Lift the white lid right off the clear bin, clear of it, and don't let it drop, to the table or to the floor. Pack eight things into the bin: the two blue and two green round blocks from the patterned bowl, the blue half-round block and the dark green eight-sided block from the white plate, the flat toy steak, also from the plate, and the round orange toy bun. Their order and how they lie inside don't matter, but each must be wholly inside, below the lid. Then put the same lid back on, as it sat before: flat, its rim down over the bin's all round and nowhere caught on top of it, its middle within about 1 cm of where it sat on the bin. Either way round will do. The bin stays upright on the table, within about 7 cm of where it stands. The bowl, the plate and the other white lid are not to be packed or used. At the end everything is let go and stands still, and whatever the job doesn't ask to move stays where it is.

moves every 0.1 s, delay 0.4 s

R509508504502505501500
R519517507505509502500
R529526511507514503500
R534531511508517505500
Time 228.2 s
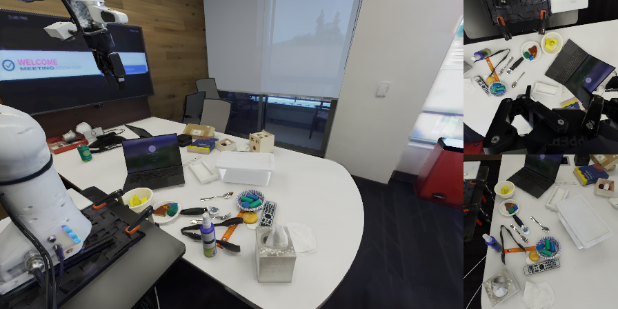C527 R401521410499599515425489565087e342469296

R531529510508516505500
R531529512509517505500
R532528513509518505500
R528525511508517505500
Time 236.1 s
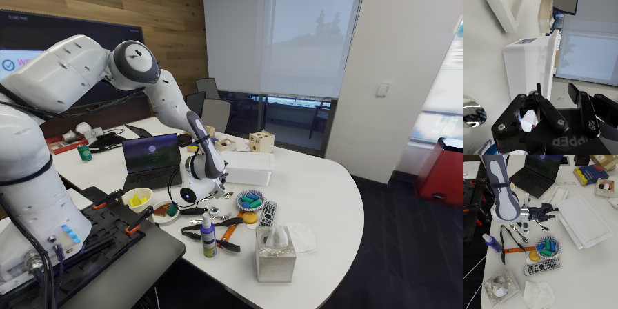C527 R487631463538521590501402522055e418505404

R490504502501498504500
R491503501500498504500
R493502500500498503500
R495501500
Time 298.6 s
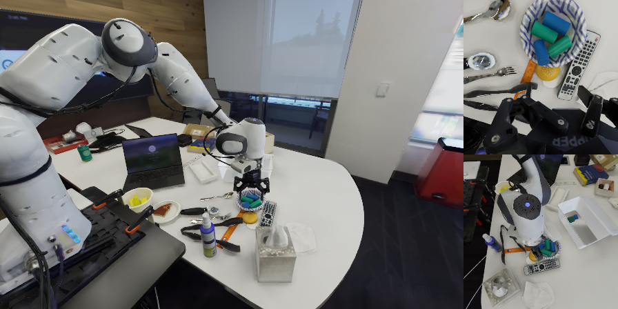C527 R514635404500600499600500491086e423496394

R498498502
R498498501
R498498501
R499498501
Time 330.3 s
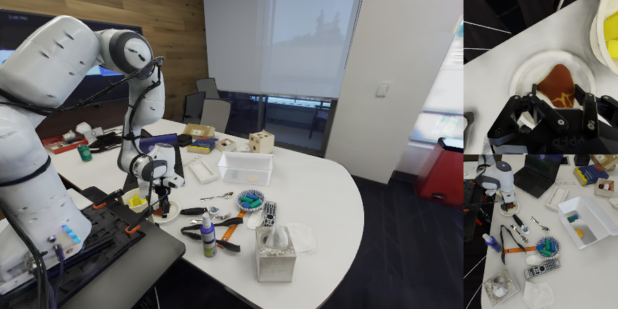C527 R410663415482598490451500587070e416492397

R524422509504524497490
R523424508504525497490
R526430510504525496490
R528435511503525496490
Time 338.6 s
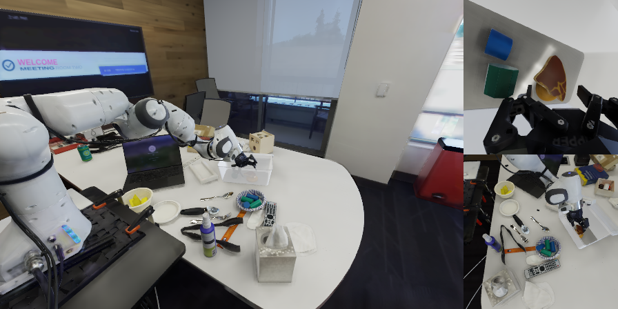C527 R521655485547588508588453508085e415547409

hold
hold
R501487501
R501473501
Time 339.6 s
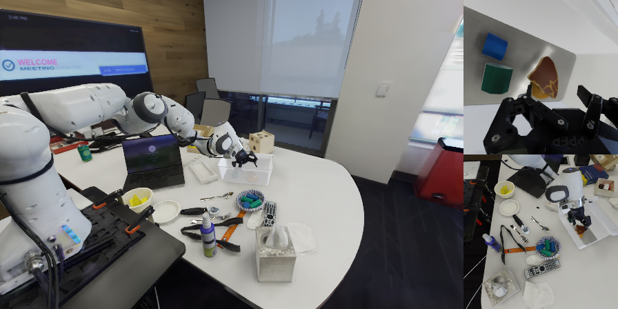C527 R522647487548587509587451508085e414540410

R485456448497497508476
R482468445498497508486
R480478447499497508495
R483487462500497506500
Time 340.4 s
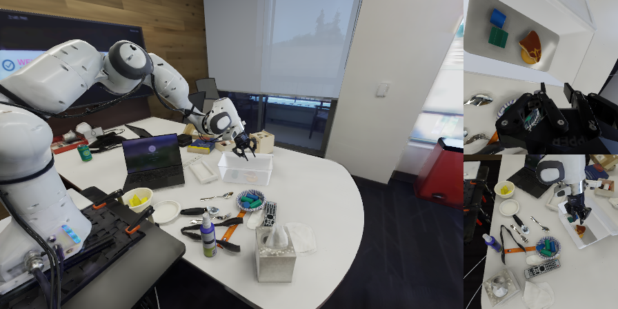C527 R519619470542590506589457515040e409505409

R497490464501497505500
R497491463501497505500
R496493458501497505500
R499493467502499504500
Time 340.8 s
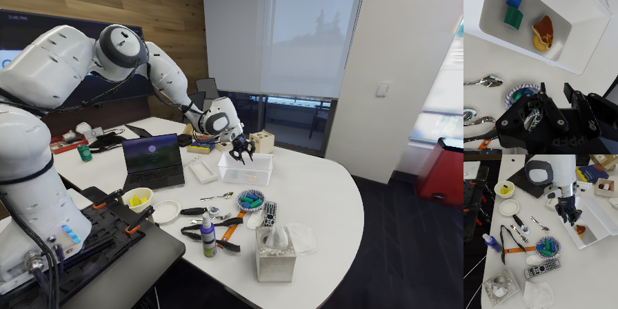C527 R514619456536593506591464520040e410495404

R500495465502498504500
R500498464501498505500
R500502458501497506500
R503500467501499504500
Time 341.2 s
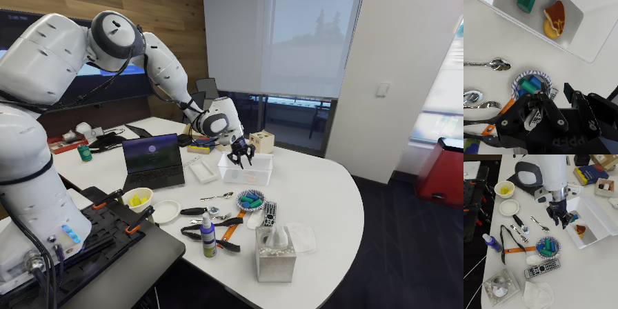C527 R512619446531595505592469524040e412489399

R504505467501499504500
R504509468501498504500
R504514467501498504500
R507511472502499503500
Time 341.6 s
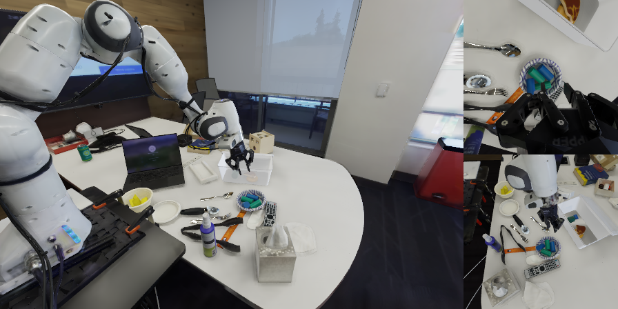C527 R509620435525597504593474528040e414485394

R509512477502500503500
R510512483502500502500
R511513487502500502500
R512513489
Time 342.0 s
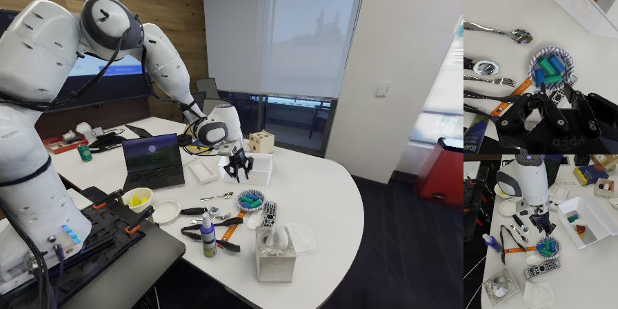C527 R506625425520598503593480532040e417483389

R514513490502501501500
R516513491
R517512493
R517511493502502500500
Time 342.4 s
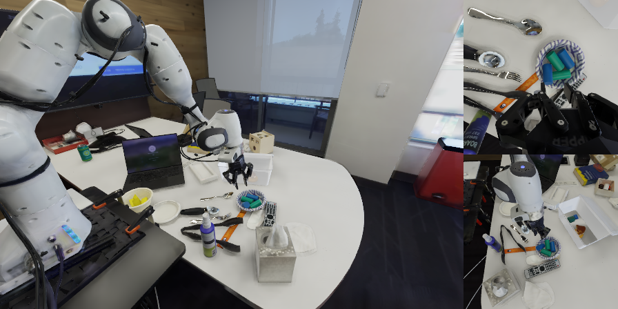C527 R504629420517599503592483535040e420484387

R517511494
R518511494
R518509495502503499500
R519507496502503499500
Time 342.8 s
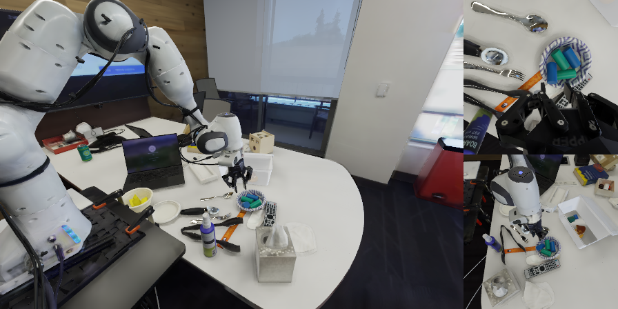C527 R503632417515599503592485536040e422485386

R519505498502503499500
R519504499502503499500
R519503499502503499500
R519503499502503499500
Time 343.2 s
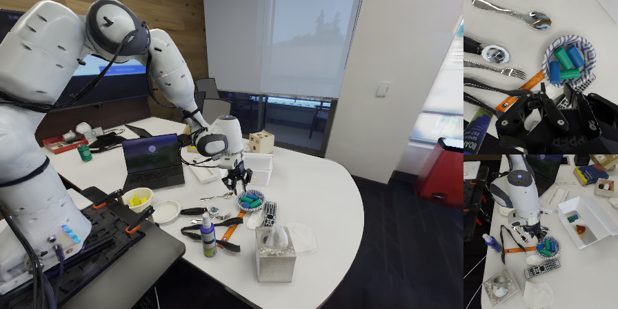C527 R503634416514599503592486537040e423485385

R518503500502503499500
R514503501
R509503502
R503502503
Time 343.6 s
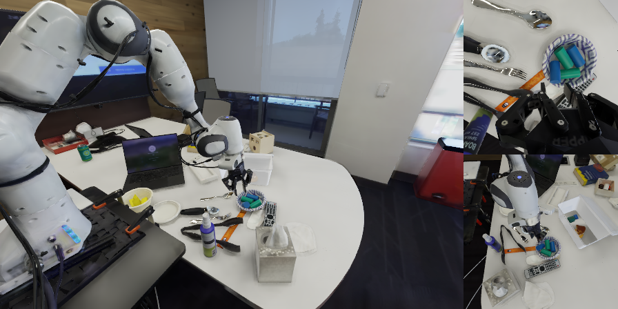C527 R503634415514599503592486536040e423486385

R500501502
R498499501
R498498500
R498498499
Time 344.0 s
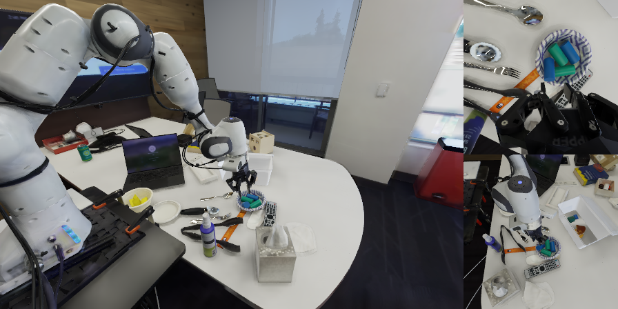C527 R508635415515599504593484534040e425488385

R498498499
R498498499
R498498499
R498498499
R498498499
R498498499
R498498499
R498498499
R498498499
R498498499
R498498499
R498499499
R498499498
R499500498
hold
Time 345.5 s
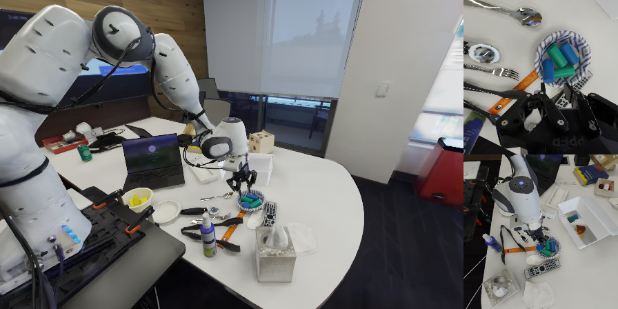C527 R508635416515599505593485534040e426488385

hold
hold
hold
hold
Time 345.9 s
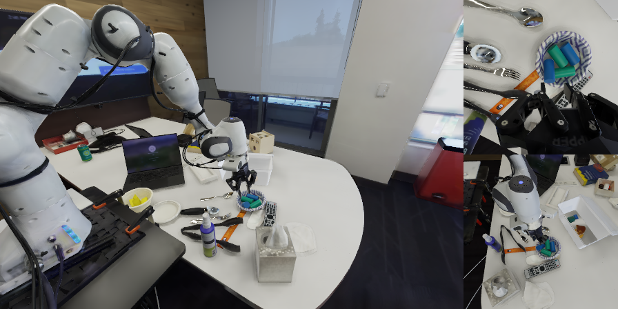C527 R507635415514599504593485534040e425488385

R502510500500499499500
R503520500500498499500
R505530501
R507537502501497499500
R510533504501498498500
R513532507502498498500
R514529508503499498500
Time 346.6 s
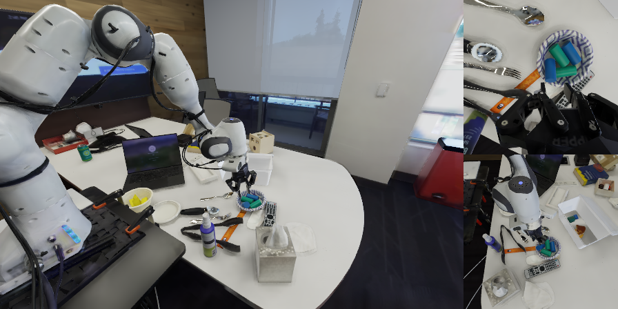C527 R506636414514599503593486535040e426489385

R514525508503499498500
R514523508503500498500
R513522507503500498500
R513521508503500499500
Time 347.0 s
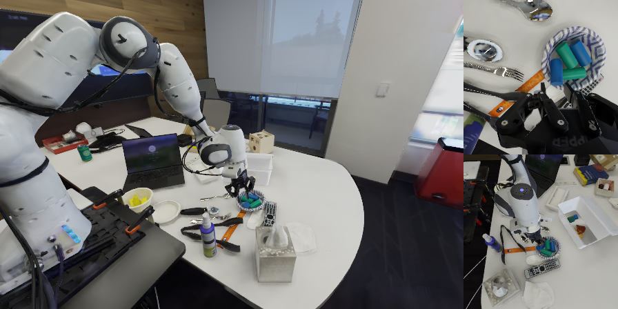C527 R506643414514599502592487536040e428493387

R512521507503500499500
R512520507503500499500
R511520507503500499500
R510519507503500499500
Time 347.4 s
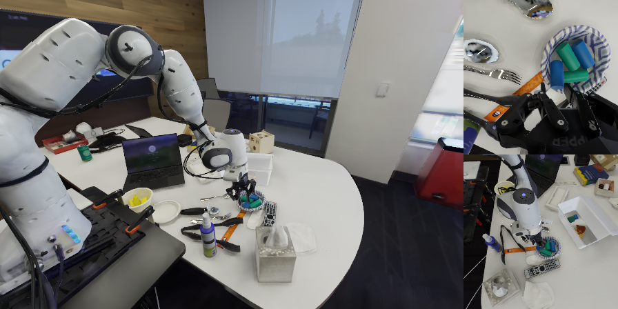C527 R507647414514599502592486537040e429497387

R509517507503500499500
R508514506503500499500
R508512506503500499500
R507511506503500499500
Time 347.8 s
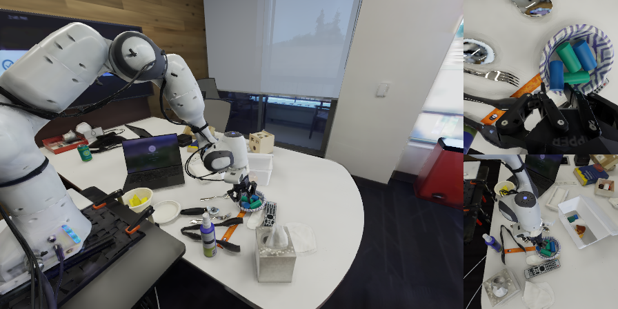C527 R508649414514599502592486537040e430499388

R507510504503500498500
R506507502
R503504501
hold
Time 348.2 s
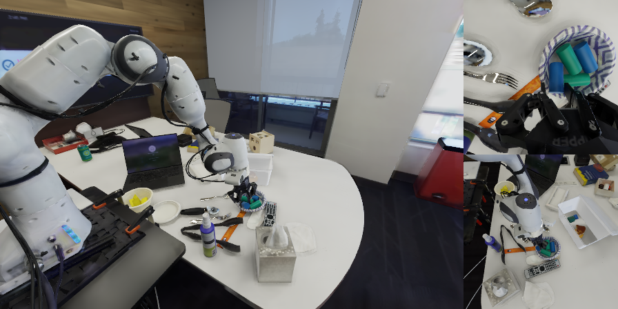C527 R509651415514599503592486537040e432501387

R500499502
R499499502
R498500501
R498500500
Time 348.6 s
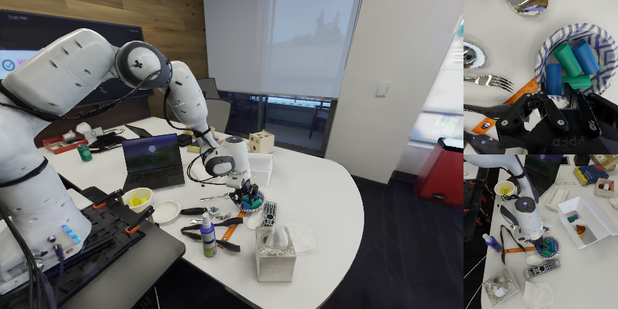C527 R510653415515599505592484536040e433503386

R498500500
R498500500
R498500499
R498500499
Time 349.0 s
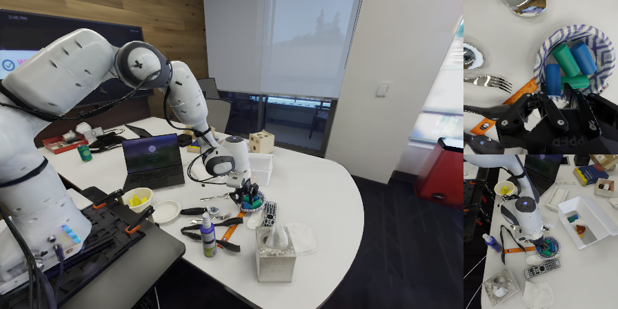C527 R511653416516599505592484536040e433503386

R498500499
R498500499
R498500499
R498500499
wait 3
R500499499500500500460
R501499499500500500460
R501499499500500500462
R501499499500500500471
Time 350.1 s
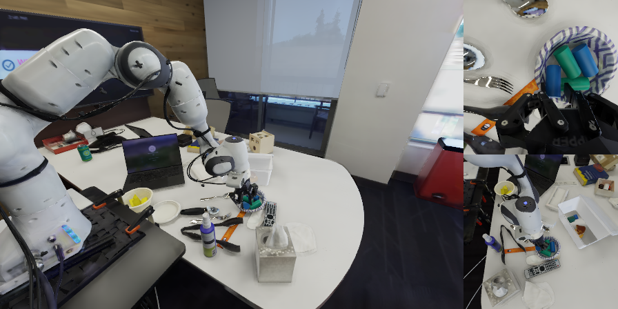C527 R510653416515599505592484536040e433503387

R501499499500500500471
R501499499500500500471
hold
hold
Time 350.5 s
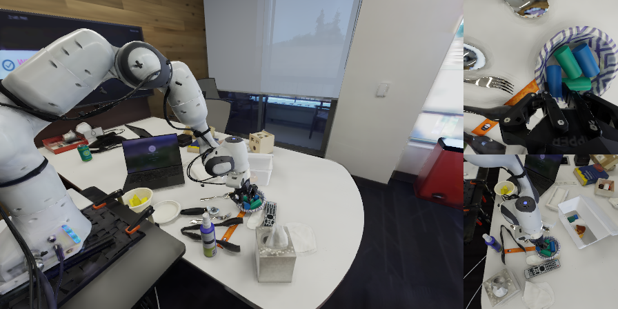C527 R510654416515599505592484536028e433503387

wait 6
R499485500
R498472500
R497453505500502501490
R493438509500504503490
R490427517501508505490
R487421524502512507490
R485424534502514507490
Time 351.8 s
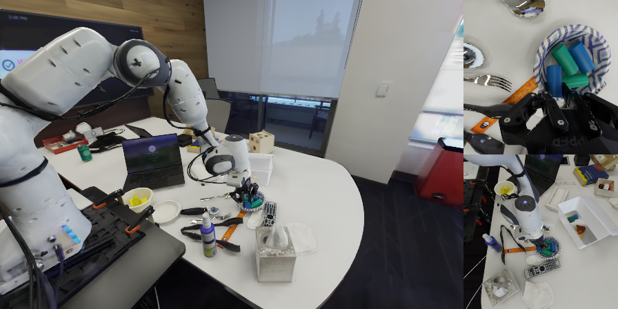C527 R512649416517598506592482536028e431500386

R485430541502515507490
R486448544502515507490
R489465546502515506490
R494477545501514506490
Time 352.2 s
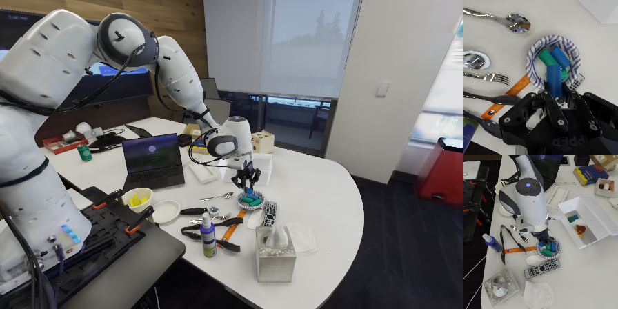C527 R512629423514599507594485530028e425489386

R498489532500511504490
R501494534500510504490
R502499539500511504490
R503501546500512504490
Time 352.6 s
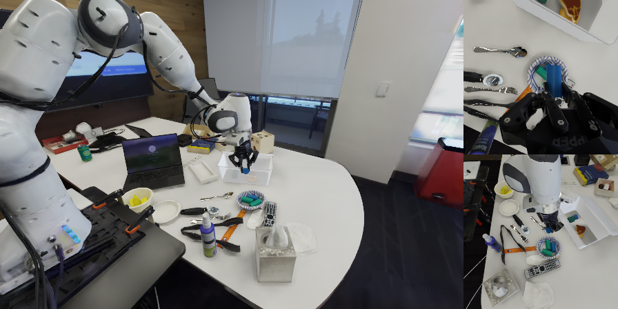C527 R509615435510599509597489519028e419482386

R504503539499510503490
R504505542499510503490
R504507544500511504490
R505507549500512504490
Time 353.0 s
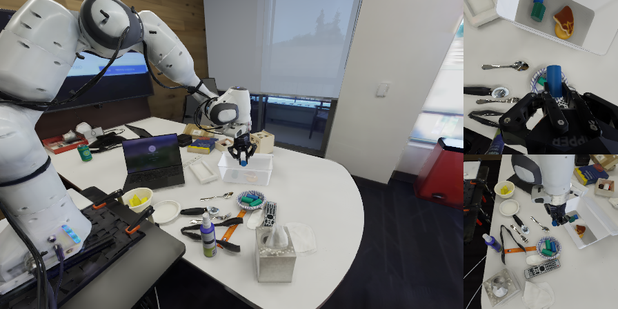C527 R507611447506599511599493510028e418484389

R505506539500510503490
R505509542500509503490
R504511544500510503490
R504512549500511504490
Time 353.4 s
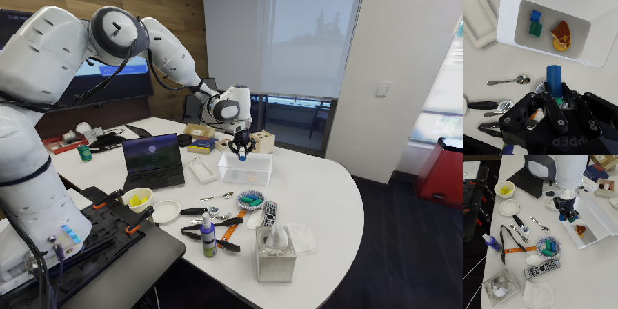C527 R507611458504599512600496502028e418489393

R504511541499509503490
R503520540500509503490
R503528539500510503490
R503531535500510503490
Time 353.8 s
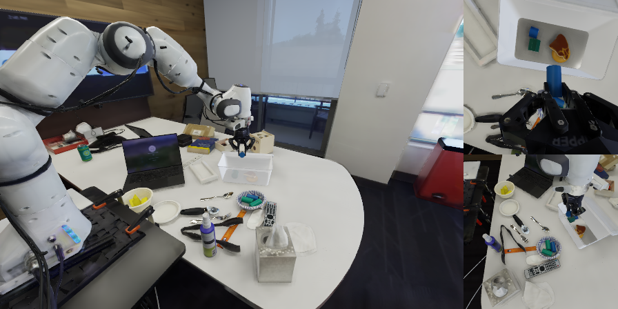C527 R507612468502599513600498496028e419495397

R503539528500508503490
R502546521500506502490
R502551512500505502490
R502553507500504501490
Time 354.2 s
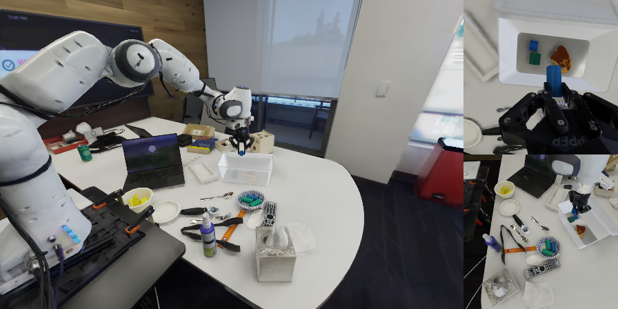C527 R507616479501599514599501489028e421506401

R503551504500504501490
R505546503501504500490
R505537505502504500490
R505531505502504500490
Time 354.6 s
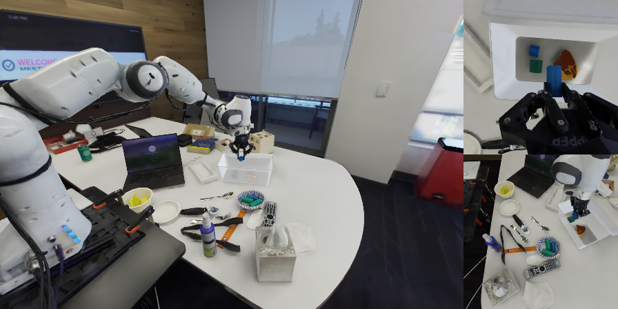C527 R506630482499599513599502487028e423517403

R504525506502504500490
R503522506502504500490
R503519506502504500490
R503517506502504500490
